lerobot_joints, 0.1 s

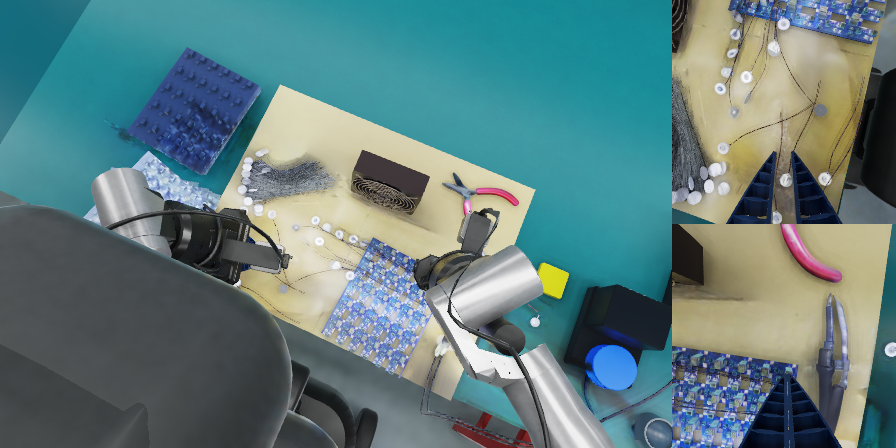R joints -22 -56 43 -112 143 -73 137, 310 -239 33, 20 2 -98, 9 -100 0, 0. L joints 4 25 -32 -128 -155 -80 -51, 216 68 48, 19 -38 -91, -97 -23 -10, 14. Camera 147 -111 893, 20 9 -98, 41 -91 0
{"right_j1.pos": -22.1, "right_j2.pos": -55.9, "right_j3.pos": 43.4, "right_j4.pos": -112.2, "right_j5.pos": 142.6, "right_j6.pos": -72.9, "right_j7.pos": 137.5, "right_grip.pos": 0, "left_j1.pos": 4.3, "left_j2.pos": 25.0, "left_j3.pos": -32.3, "left_j4.pos": -127.8, "left_j5.pos": -155.1, "left_j6.pos": -80.2, "left_j7.pos": -51.3, "left_grip.pos": 14}

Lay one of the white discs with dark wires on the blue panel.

{"right_j1.pos": -22.0, "right_j2.pos": -55.8, "right_j3.pos": 43.4, "right_j4.pos": -112.1, "right_j5.pos": 142.8, "right_j6.pos": -72.8, "right_j7.pos": 137.4, "right_grip.pos": 0, "left_j1.pos": -2.8, "left_j2.pos": 28.0, "left_j3.pos": -37.0, "left_j4.pos": -125.4, "left_j5.pos": -152.1, "left_j6.pos": -82.4, "left_j7.pos": -52.8, "left_grip.pos": 13}
